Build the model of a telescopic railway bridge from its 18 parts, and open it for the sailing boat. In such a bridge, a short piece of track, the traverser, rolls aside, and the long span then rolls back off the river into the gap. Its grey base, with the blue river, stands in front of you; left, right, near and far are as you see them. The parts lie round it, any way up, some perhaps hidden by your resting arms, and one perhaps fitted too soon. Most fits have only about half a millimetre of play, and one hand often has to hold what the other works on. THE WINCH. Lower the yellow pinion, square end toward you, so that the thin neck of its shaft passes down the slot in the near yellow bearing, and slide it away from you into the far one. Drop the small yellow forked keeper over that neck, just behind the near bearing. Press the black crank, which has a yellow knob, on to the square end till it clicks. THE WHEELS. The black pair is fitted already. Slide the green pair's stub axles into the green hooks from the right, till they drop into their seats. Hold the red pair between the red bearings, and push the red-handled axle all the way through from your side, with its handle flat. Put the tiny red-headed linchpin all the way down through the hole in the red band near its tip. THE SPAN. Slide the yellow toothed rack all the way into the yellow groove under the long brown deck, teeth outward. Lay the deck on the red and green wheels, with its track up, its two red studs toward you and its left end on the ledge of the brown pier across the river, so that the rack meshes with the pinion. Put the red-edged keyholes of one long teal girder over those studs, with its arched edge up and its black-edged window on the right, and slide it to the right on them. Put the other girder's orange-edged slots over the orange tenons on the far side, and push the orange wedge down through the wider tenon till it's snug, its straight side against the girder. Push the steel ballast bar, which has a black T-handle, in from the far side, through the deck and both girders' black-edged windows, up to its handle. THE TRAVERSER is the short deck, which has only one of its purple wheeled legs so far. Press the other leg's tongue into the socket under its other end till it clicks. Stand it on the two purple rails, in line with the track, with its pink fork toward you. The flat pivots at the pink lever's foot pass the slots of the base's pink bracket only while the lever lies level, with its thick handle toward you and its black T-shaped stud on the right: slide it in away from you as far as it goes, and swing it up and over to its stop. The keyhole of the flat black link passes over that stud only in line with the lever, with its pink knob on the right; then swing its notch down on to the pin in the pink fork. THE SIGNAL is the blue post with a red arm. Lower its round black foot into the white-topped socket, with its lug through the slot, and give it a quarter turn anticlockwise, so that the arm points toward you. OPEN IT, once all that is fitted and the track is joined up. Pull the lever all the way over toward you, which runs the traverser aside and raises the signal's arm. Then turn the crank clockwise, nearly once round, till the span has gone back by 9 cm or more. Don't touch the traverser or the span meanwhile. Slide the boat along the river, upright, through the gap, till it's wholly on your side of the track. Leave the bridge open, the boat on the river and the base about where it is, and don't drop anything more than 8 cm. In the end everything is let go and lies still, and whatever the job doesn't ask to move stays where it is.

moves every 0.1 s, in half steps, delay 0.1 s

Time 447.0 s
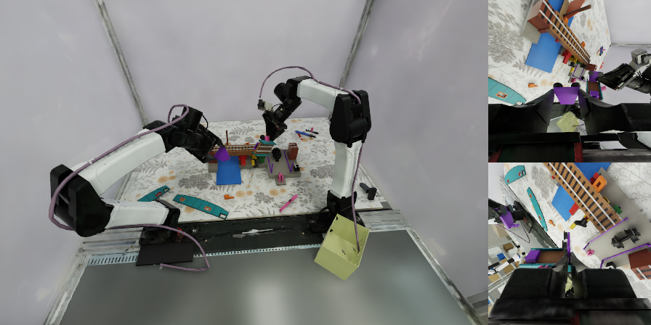C543 R525635425439578489557554562005 L480628403533566568556429542053

R488510508 L558432531527496478490
R492502509 L562430529527496478490
R495494509 L555434528524496481490
R499492507 L546438532523494483490
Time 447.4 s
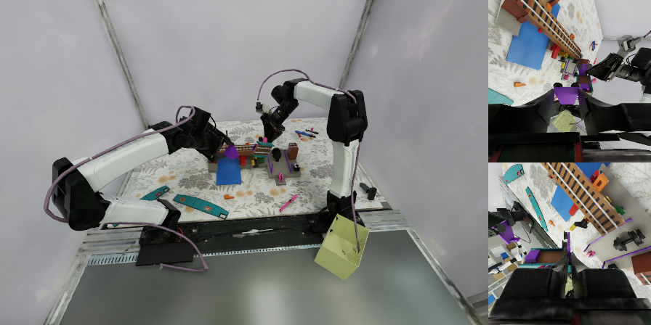C543 R523636426439578488558555560005 L488625404538561570554424537053

R500496503 L539438534523492483490
L536436531521492481490
L535436530521492481490
L531438529520492483490
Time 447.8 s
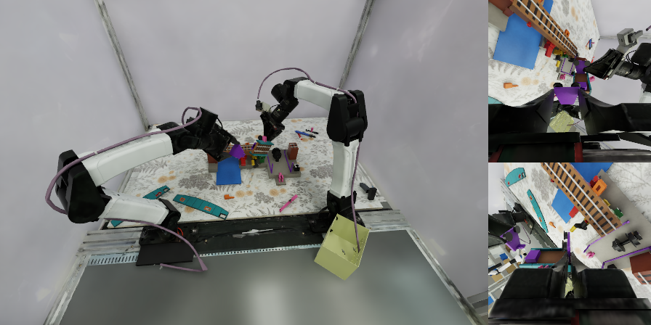C543 R523636426439578488558554561005 L492625404538559571552423536053

L525440529519492484490
L522444530517494486490
L522446530517494486490
L524448531517494486490
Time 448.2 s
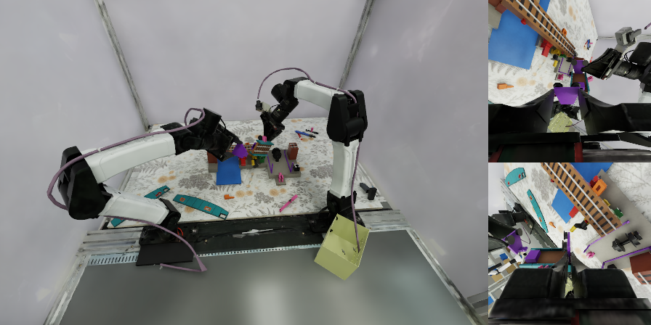C543 R523636426439578488558554561005 L494625405538558572551422536053

L522446527517494486490
L518446526516494487490
L513446525516494487490
L512446523516494487490
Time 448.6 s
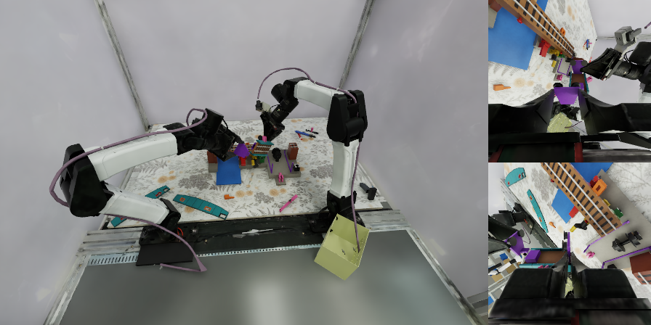C543 R523636426439578488558554561005 L495625406538557572551422535053

L512446523516496487490
L512444523516496487490
L511448520515496489490
L508460515511498491490
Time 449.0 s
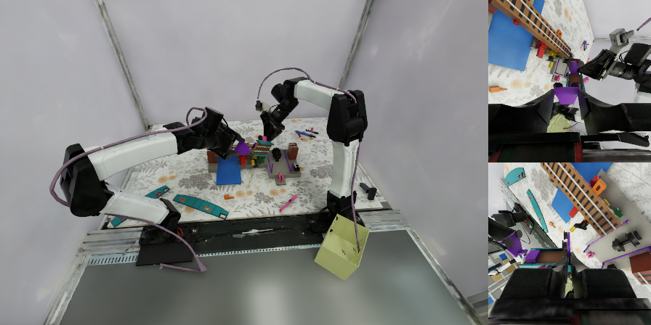C543 R523636426439578489558554561005 L497621408539553575548418532053

L503482508507498495490
hold
L498506499
L497508497
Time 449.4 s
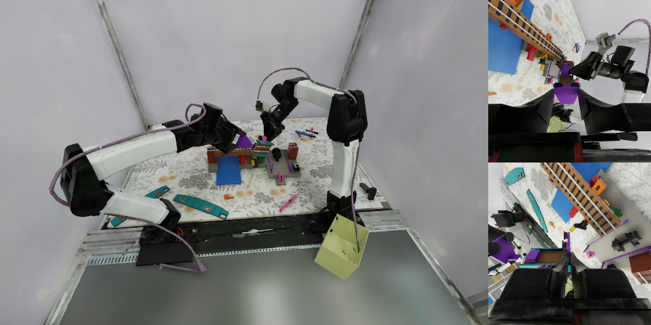C543 R523636426439578489558554561005 L497617409540549578545416530053

L498508496
L498510496
L498510496
L498508496
L498508496
L498508496
L498508496
L497508497
L497508497
L497508497
L497508497
L498506499
hold
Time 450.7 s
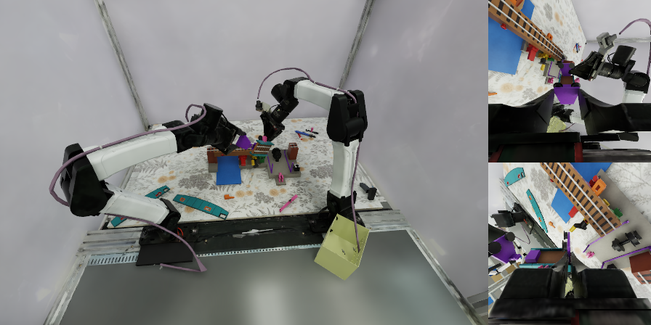C543 R523636426439578489558554561005 L497618409540549577545416530053

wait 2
L502502501
L502504504
L505508507
L509512511
L511510509
L515508510
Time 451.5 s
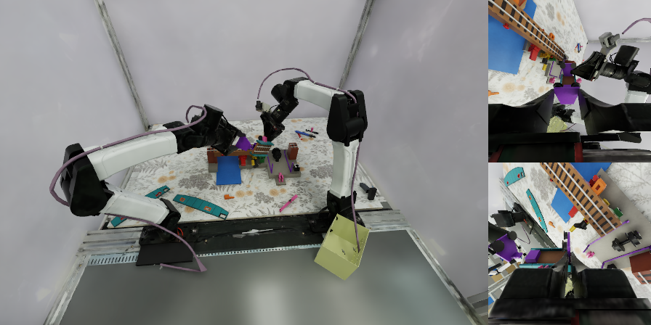C543 R523636426439579489558554561005 L497620409539551577547417531053

L518504513
L518498513
L516496512
L513494509
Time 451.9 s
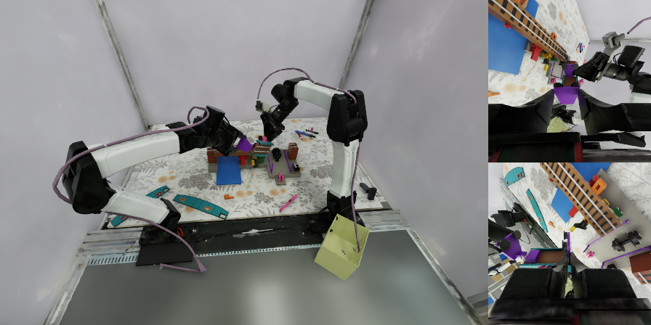C543 R523636426439579489558554561005 L498622410539552576547418532053

L512492508
L511492509
L509492508
L509494508
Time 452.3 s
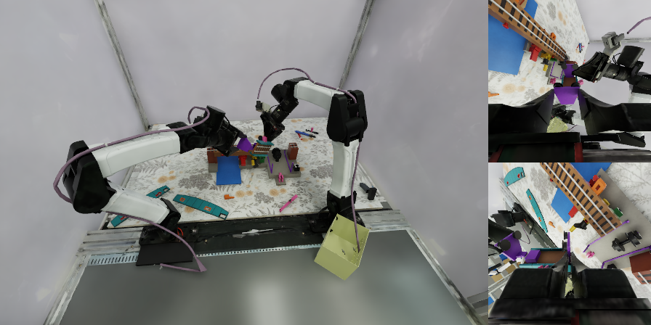C543 R523636426439579489558554561005 L498621410539551577547417531053

L507496504
L503498503
hold
hold
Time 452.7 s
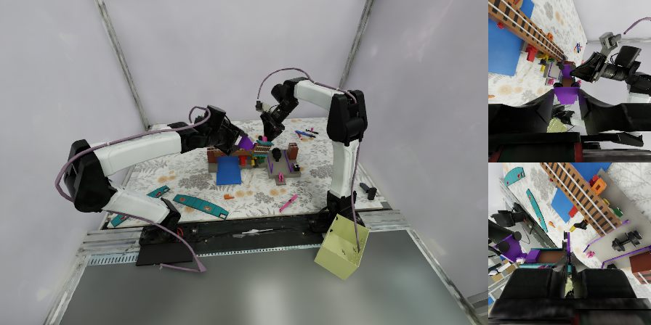C543 R523636426439579489558554561005 L499621411540549577545416530053

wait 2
L503502500
L504504501
L504504501
L503504503
hold
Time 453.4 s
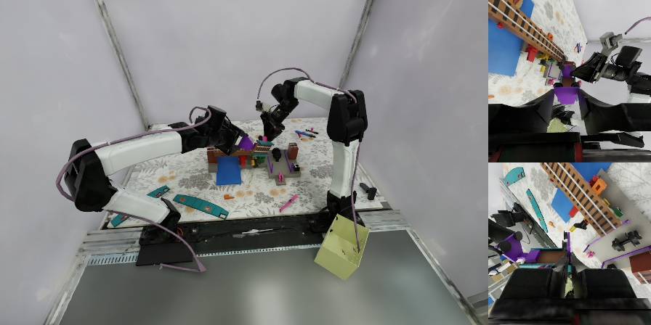C543 R523636426439578489558554561005 L499621411540550577546416530053

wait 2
L503502503
L505504504
L505504504
hold
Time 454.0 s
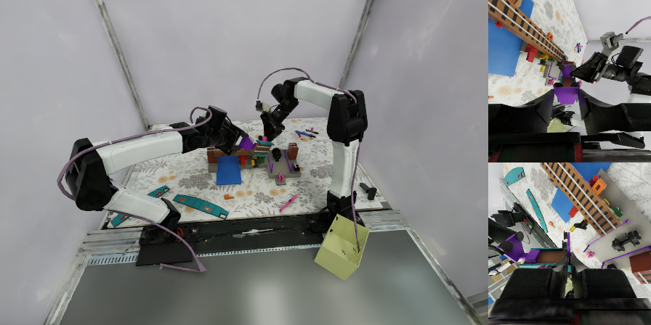C543 R523636426439578489558554561005 L500622411540550577546416530053

hold
hold
L502500501
L505502504
L505502504
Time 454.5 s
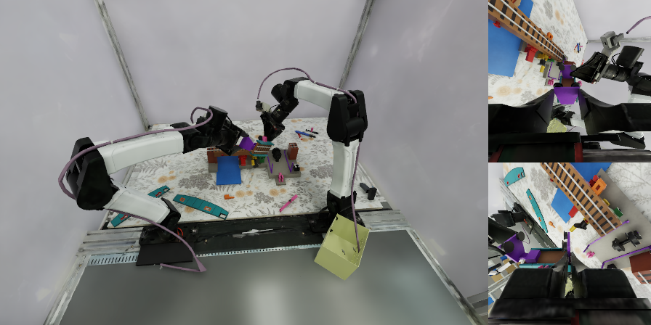C543 R523636426439578489558554561005 L500622412540550577546416530053

L503502503
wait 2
L502500501
L505502504
L505502504
L503502503
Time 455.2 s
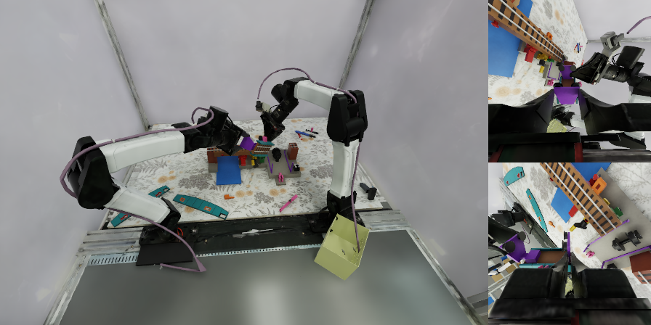C543 R523636426439579488558554561005 L501622412540550577546416530053

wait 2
L500500503
L503502505
L503502505
L503500503
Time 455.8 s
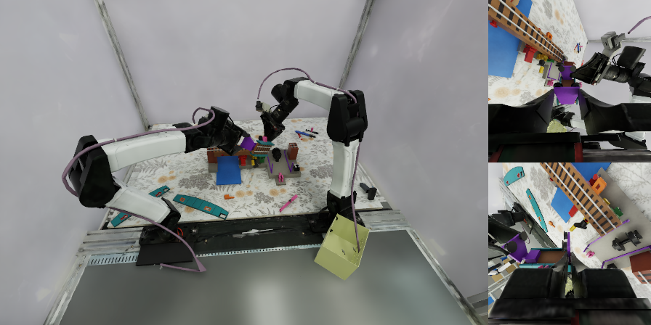C543 R523636426439579488558554561005 L502623413540550577546416530053

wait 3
L503500503
L506504505
L509506508
L509508511
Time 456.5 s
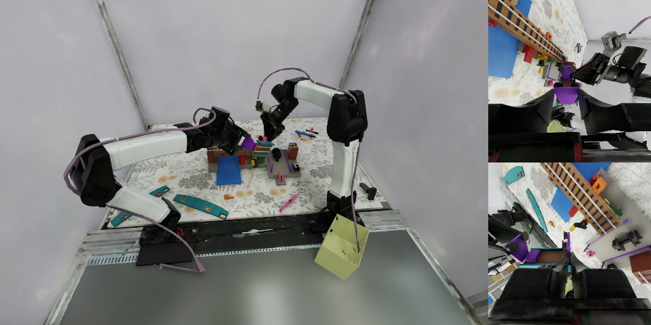C543 R524636426440579489559553561005 L502623413540550577546416530053

L508506509
R496498499 L506502508
R495496496 L505500507
R495496496496500505496 L503500505
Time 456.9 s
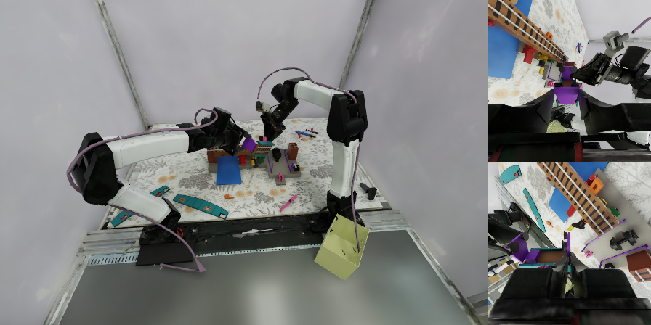C543 R524637427441580490559552562005 L503624414540550577546417531053

R495496496496500505496 L505500504
R495496496 L503498505
R495496496 L503498505
R494496495 L503498503
R494496495 L503498503
R494496495
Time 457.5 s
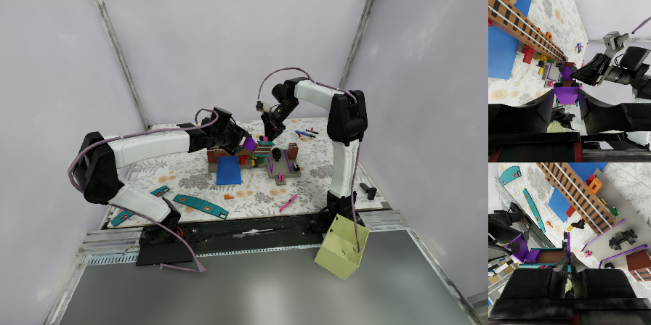C543 R524637427441580490559552562005 L503624414540550577546417530053

R494496495 L500500500
R494496495
R495498496
L497504497
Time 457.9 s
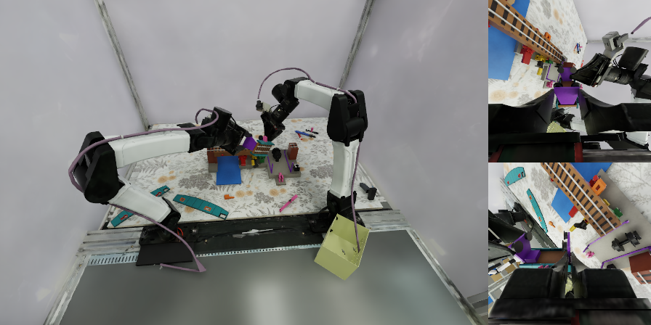C543 R524636426439578488558554561005 L503624415540549577545416530053

R497498497499500502496 L497506497
R492496493497500503496 L497506497497498503490
R489494491496498505496 L497508500
R486490488496498507496 L497510500
R483488486494498510496 L497510500496498505490
R480484483492498512496 L497512500496496505490
R480484483492498512496 L497512500496496505490
R482484482492498512496 L497512500496496505490
R482484482492498512496 L497512500496496505490
R482484482494498510496 L497512500496496505490
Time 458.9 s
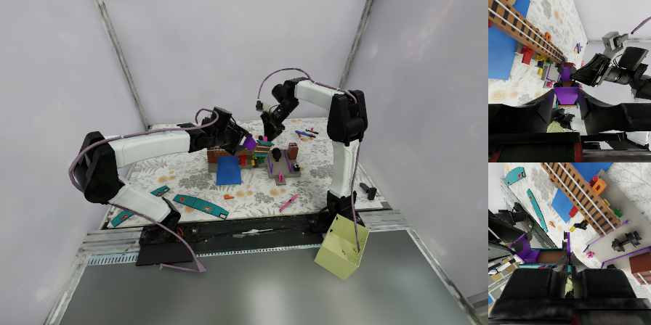C543 R523636426438578488557555561005 L503624415540549577546416530053

R483482483494498510496 L497510500
R483482483494498510496 L496510502497496503490
R483482483494498510496 L496510502497496503490
R483482483494498510496 L496510502
R483482483494498510496 L499510502
R488486487495498509496 L498506499
R489490491496498505496 L497504497499500502490
R492492493 L495502496
R495496496497500503496 L495502496
R497498500502500501496 L498504496
R500502503 L498504496
L498504496
L498504496
L498502496
